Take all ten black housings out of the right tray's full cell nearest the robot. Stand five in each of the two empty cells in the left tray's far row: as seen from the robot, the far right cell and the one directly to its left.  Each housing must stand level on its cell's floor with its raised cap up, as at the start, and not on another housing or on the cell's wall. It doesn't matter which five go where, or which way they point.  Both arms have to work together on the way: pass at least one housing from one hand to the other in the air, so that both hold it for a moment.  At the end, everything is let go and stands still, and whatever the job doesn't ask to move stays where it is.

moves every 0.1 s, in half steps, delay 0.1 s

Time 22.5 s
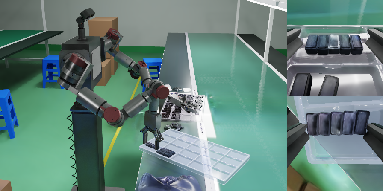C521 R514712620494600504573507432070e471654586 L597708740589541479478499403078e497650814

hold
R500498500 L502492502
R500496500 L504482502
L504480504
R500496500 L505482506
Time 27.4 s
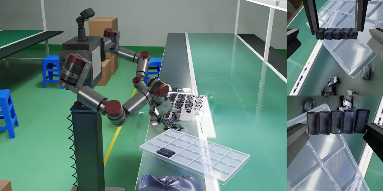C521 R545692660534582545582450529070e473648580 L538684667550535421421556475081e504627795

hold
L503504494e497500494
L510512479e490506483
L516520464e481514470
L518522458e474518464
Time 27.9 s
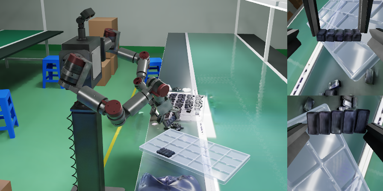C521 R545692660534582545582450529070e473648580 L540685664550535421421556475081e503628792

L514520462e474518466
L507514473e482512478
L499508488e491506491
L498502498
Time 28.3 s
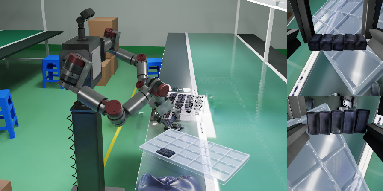C521 R545692660534582545582450529070e473648580 L543688658550535421421556475082e499631787

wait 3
L498502500
hold
L496504500
L496504500
L498502500500500500482
L500500500500500500482
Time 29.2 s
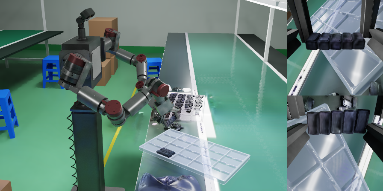C521 R545692660534582545582450529070e473648580 L543689658550535421421556475079e498631787

L500500500500500500487
L498500500500500500494
L498500500500500500494
L500500500500500500494
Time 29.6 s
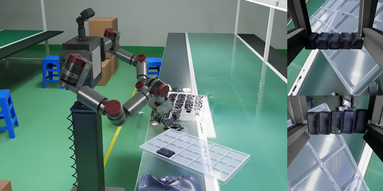C521 R545692660535582545582450529069e473648580 L543689658550535421421556475070e498631787

L500500500500500500504
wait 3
R500498500500500500514
R498498498500500500513
R499492488500500500510
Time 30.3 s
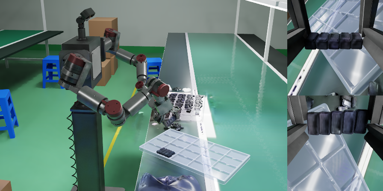C521 R545692660535582545582450529075e473649580 L543689658550535421421556475070e498631787

R500486478e494506503
R500484476e494508505
R496482484
R497478490
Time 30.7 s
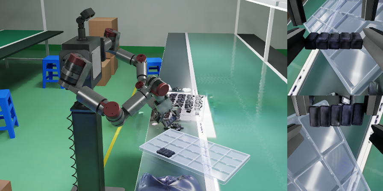C521 R544689657534582545582450529081e472649579 L543689658550535421421556475070e498631787

R499472494
R502478496
R502490498e501506514
Re499510514
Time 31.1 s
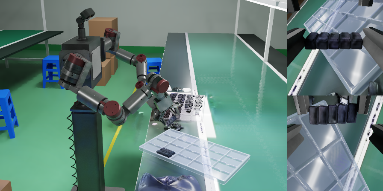C521 R544685655535582545582450529081e473647579 L543689658550535421421556475070e498631787

R496504502
hold
hold
hold
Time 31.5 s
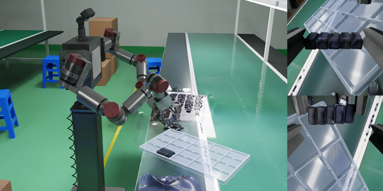C521 R544684656534582545582450529081e473648581 L543689658550535421421556475070e498632787

hold
L529490509493488507500e498504502
L601470542474458521500e493522507
L680470606455422537500e485542514
L716510687449398547500e478556518
L692568748451390549500e474560521
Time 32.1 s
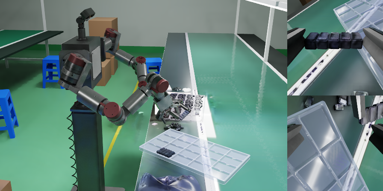C521 R544685656534582545582450529081e473648581 L569684675573530438431532435070e496637789

L628604752462402544500e474554517
L560590679481436528500e481536512
L516544575493474513500e490514503
L501510514498494502500
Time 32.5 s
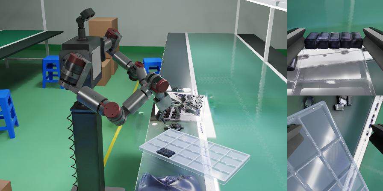C521 R544685656534582545582450529081e473648581 L592701717589541479477500403070e492646792

hold
hold
hold
hold
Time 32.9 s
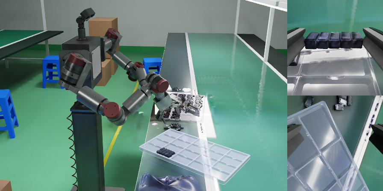C521 R544685656534582545582450529081e473648581 L592701717589541480478500403070e492646792

L498512498
L496524498
L496518498
L498520498
L500524500
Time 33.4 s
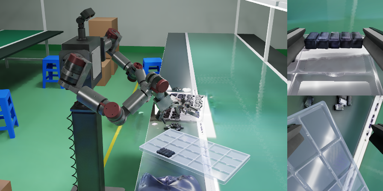C521 R544685656534582545582450529081e473648581 L592704717589541480478499402070e490647790

L498516498
L498510498
L500508498
L500508498e504494498
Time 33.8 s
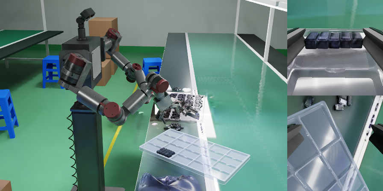C521 R544685656534582545582450529081e473648581 L592707717589541480478499402070e488648789

L500506500e508492499
L502500502500500500514
L500498502500500500507
L500500500
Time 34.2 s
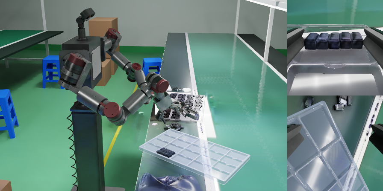C521 R544685656534582545582450529081e473648581 L591709717589541480478500402075e488647788

hold
hold
hold
L502488504
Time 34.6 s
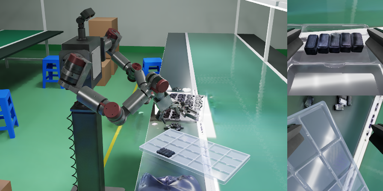C521 R544685656534582545582450529081e473648581 L591709717589541480478500402077e489647788

L505476506
L509472507
L507472505500500500505
L504472502500500500505
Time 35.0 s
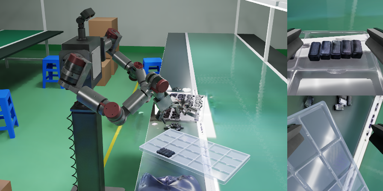C521 R544685656534582545582450529081e473648581 L592705717589541479477500403078e491646791

L504470502
L502470500
L502482502
L502492502
